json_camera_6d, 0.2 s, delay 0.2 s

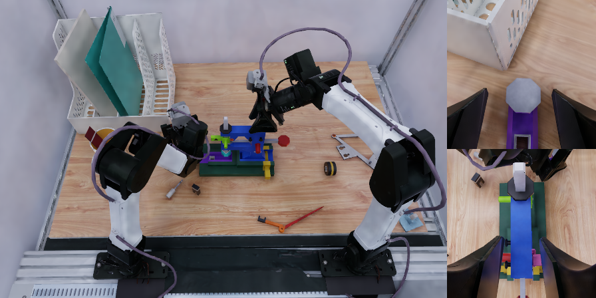R 79 -72 879, -85 29 45, 0 -84 54, 38. L -148 -56 1083, -36 -55 75, 92 -33 20, 66. Camera 920, -1 -53 -85
{"right": {"position": [0.079, -0.072, 0.879], "rotation": [-0.532, -0.459, -0.711, 0.002, -0.841, 0.541], "gripper": 0.038}, "left": {"position": [-0.148, -0.056, 1.083], "rotation": [-0.139, -0.765, -0.628, 0.923, -0.331, 0.198], "gripper": 0.066}}

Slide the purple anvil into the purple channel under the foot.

{"right": {"position": [0.079, -0.072, 0.879], "rotation": [-0.532, -0.459, -0.711, 0.002, -0.841, 0.541], "gripper": 0.038}, "left": {"position": [-0.144, -0.058, 1.084], "rotation": [-0.139, -0.764, -0.631, 0.930, -0.319, 0.182], "gripper": 0.066}}
